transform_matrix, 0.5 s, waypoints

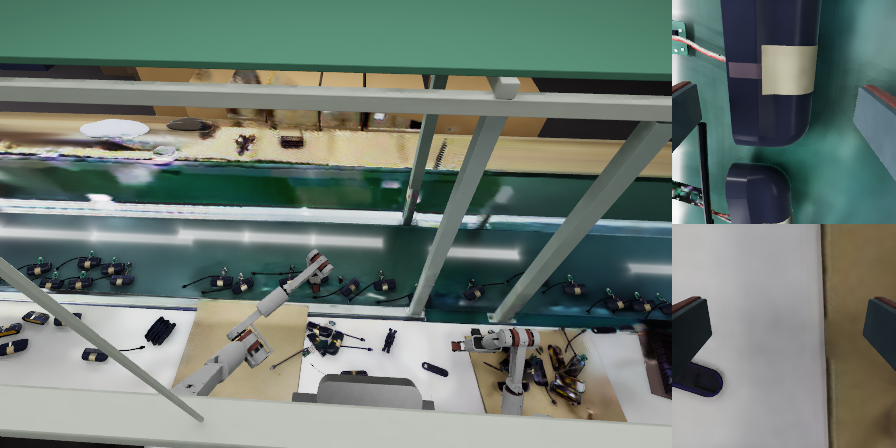R 386 -393 70, 27 1 -96, 2 -100 0, 78. L 684 181 -11, 27 7 -96, -93 -25 -27, 78. Camera -102 39 1289, 65 4 -76, 6 -100 0
right matrix: 0.964 0.016 0.265 0.386 0.015 -1.000 0.008 -0.393 0.265 -0.004 -0.964 0.070; gripper: 0.078
left matrix: 0.260 -0.929 0.265 0.684 -0.966 -0.251 0.068 0.181 0.004 -0.274 -0.962 -0.011; gripper: 0.078

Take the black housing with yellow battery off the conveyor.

left matrix: 0.250 -0.930 0.269 0.687 -0.968 -0.241 0.065 0.181 0.004 -0.276 -0.961 -0.010; gripper: 0.038
